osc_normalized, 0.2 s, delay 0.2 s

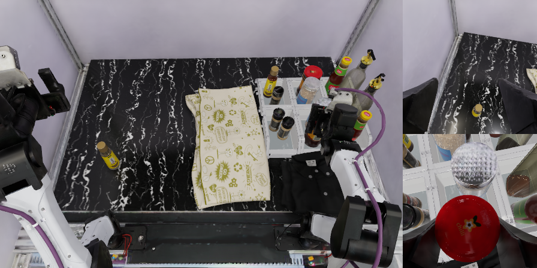R 347 -376 135, 84 -17 -51, -20 -98 1, 66. L 230 380 462, 96 21 -20, 22 -98 1, 86. Camera -177 6 953, 51 2 -86, 0 -100 -2

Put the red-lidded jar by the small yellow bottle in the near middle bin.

[0.000, 0.004, -0.030, 0.000, 0.000, 0.000, 0.41, 0.000, 0.000, 0.000, 0.000, 0.000, 0.000, -1.00]
